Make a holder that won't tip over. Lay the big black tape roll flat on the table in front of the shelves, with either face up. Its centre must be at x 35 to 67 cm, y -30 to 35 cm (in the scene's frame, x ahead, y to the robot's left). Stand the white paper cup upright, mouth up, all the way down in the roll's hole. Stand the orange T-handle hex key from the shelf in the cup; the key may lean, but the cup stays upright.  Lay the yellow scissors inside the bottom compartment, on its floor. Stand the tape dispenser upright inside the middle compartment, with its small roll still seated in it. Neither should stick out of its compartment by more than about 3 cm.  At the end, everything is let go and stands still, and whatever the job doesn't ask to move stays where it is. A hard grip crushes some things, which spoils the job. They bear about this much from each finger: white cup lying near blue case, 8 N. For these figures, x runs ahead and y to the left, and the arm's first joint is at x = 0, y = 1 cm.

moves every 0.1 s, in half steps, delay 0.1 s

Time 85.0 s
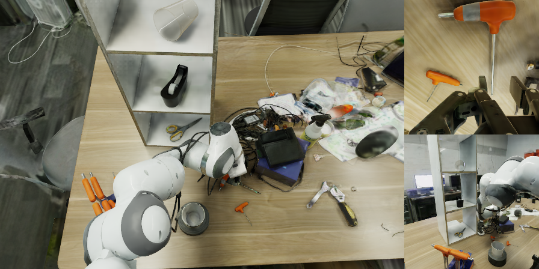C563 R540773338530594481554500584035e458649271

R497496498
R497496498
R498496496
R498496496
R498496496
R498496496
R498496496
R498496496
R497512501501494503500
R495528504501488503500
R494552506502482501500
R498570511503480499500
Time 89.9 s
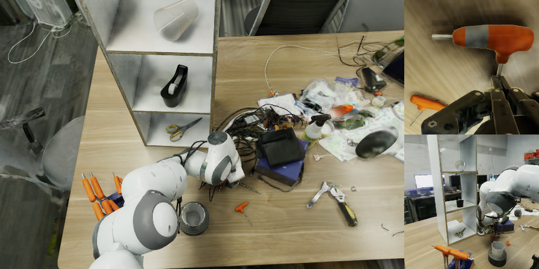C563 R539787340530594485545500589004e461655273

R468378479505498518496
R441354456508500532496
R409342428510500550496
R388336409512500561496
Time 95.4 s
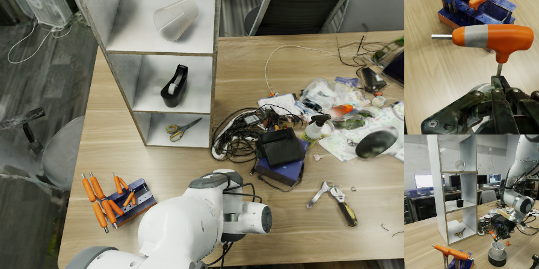C563 R483751302433571521534503594004e477604244

R512564510507500500496
R512552510507500500496
R511542509509502501496
R511534509509502501496
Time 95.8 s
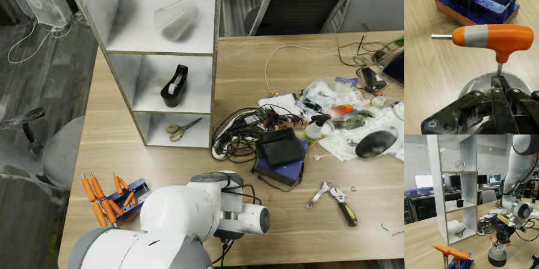C563 R484759302434572520533504594004e476610251

R509528508509502501496
R509524508509502501496
R507522507509502501496
R506516506509502501496
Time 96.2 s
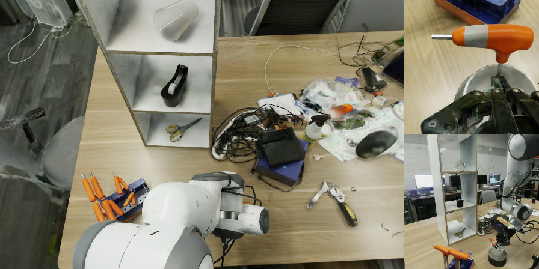C563 R484763303434572520533504594004e476613254

R506512506509502501496
R504508505509502501496
R503504507509502501496
R503500507509502501496
R501496506509502501496
R501498506509502501496
R501498506509502501496
R501498506509502501496
R501498506509502501496
R501498506509502501496
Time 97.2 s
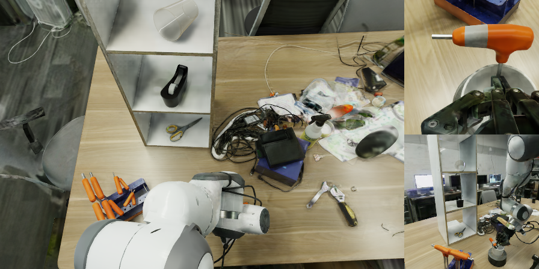C563 R484763303433571521533503594004e476613255

R502498504507502500496
hold
hold
hold
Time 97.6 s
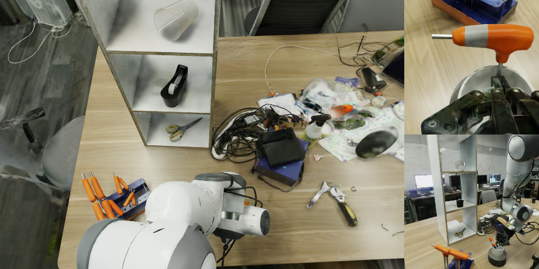C563 R484763304433570523534501594004e477613255

R499498497
R499498494
R499498494
R498498496
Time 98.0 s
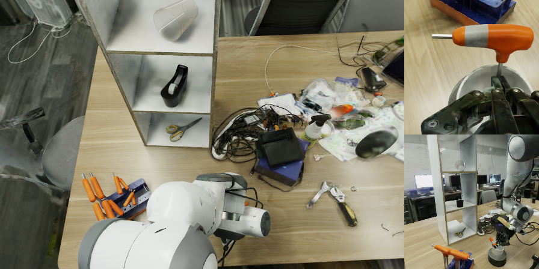C563 R484763304433570524534500594004e477613255

hold
hold
hold
R500500500498500499514
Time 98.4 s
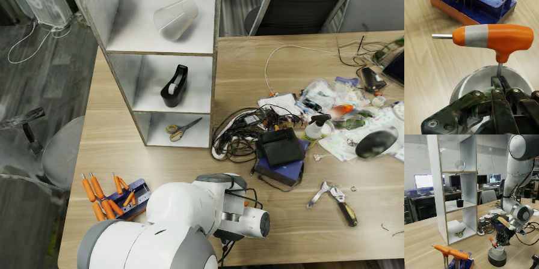C563 R484762304433570524534500594004e477613254

R500500500497500501511
R500502500497500501510
hold
hold
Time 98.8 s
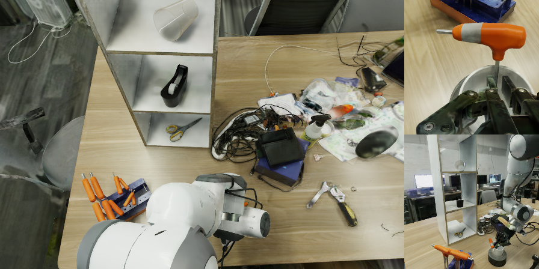C563 R484762304433571524534500594015e477612254

hold
hold
hold
hold
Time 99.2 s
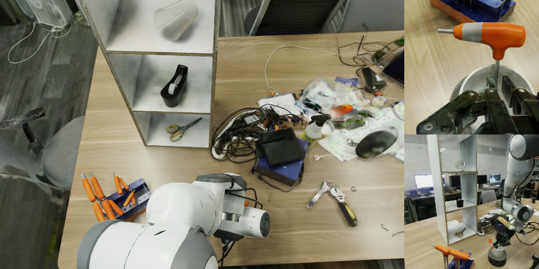C563 R484762304433571524534500594015e477612254

hold
hold
hold
hold
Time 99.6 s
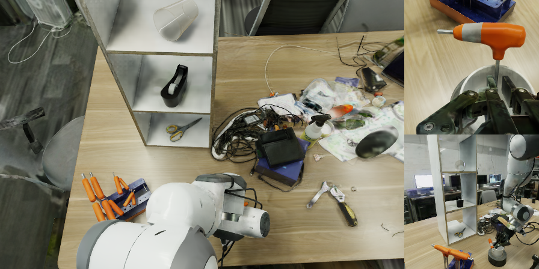C563 R484762304433571524535501594015e477612254

hold
hold
hold
hold
R506496499
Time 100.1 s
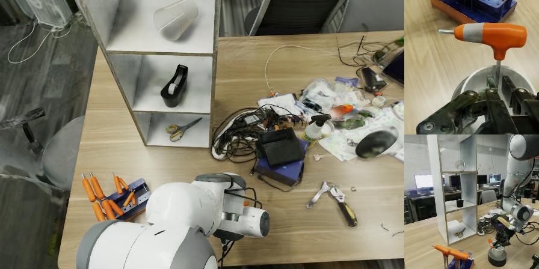C563 R484762304433571524534501594015e477612254

R509490497
R519472493
R525456490
R534434489
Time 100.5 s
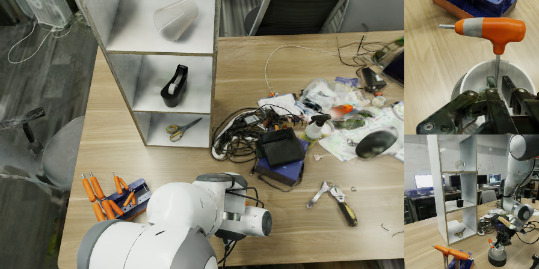C563 R487762302434572522533502594015e478611253

R539416488
R550396478504502505500
R558382471506504506500
R562374464506504506540
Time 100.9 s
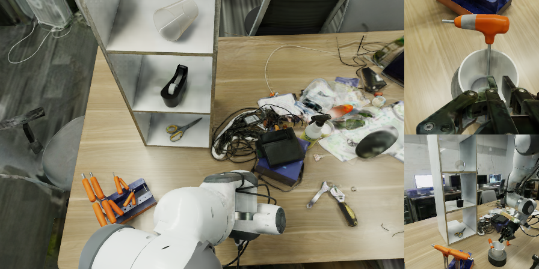C563 R498751301435573520532502595015e481606247

R563370463507504507540
R544390469507504507540
R525412476508504510540
R501442484506504509540
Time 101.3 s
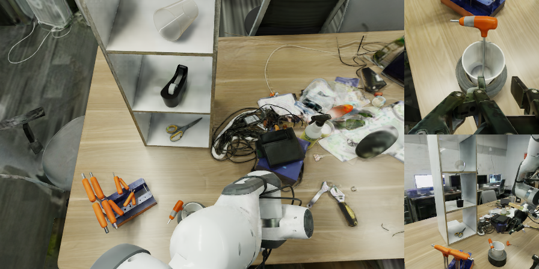C563 R509737297436573522533501594047e486599237

R489466488504502508540
R484480492504500508532
R483486493506500506522
R484486495506500506512
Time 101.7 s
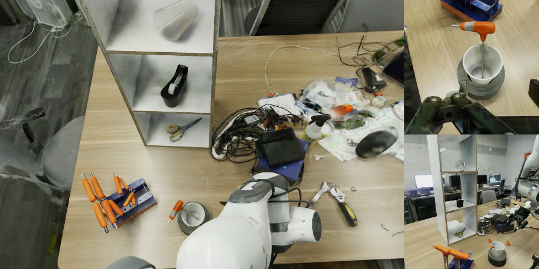C563 R510734296435573522534502594086e487597233

R484486495504500505500
R488486497504500505500
R491488499505500503500
R496492499
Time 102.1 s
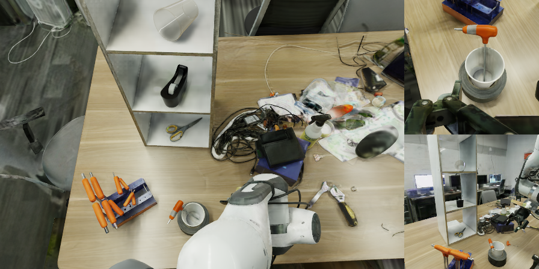C563 R508733295434571523534501594089e488596232

R498496499
hold
R503502499
R503504499
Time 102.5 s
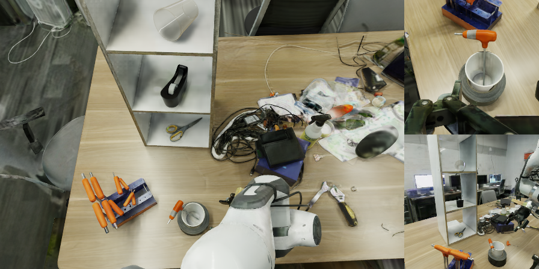C563 R507732295433570524534501594089e488595230

R503506499
R503506499
R504506501
R504506501
R504506501
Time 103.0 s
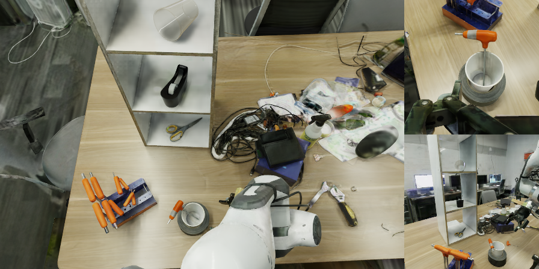C563 R507732295433570524534500594089e488595230

R504506501
R503506499
R503504499
R503504499
R502504501
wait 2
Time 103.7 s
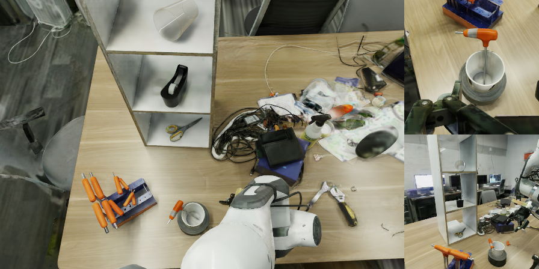C563 R508732295433571524534500594089e488595231

hold
hold
hold
hold
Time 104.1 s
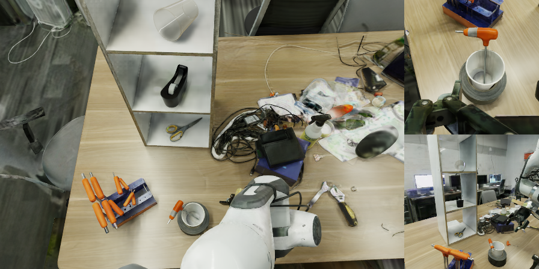C563 R508732295433571524534500594089e488595231

done
